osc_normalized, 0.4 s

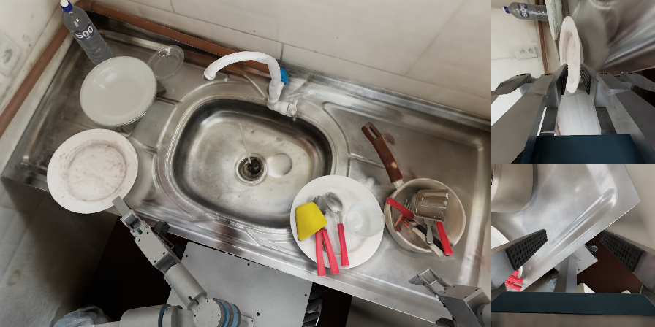R 339 -403 60, 1 0 -100, -68 -73 -1, 93. L 335 344 64, 42 82 -39, -24 -31 -92, 23. Camera 307 18 912, 25 8 -96, 30 -96 0

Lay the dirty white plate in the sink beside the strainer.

[0.000, 0.000, 0.000, 0.000, 0.000, 0.000, -0.98, 0.063, 0.086, -0.084, 0.000, 0.000, 0.000, 0.48]
